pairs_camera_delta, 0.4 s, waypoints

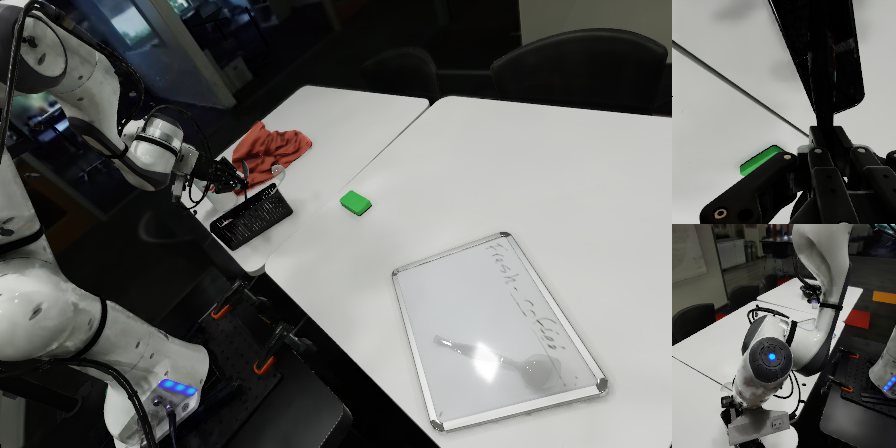R -282 -120 1076, 74 32 60, -10 -82 56, 13. Camera 684, -40 -66 -64

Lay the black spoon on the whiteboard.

position x=-6 y=-60 z=-102 rotation rx=-0.2 ry=-3.2 rz=+6.9 grip=-13
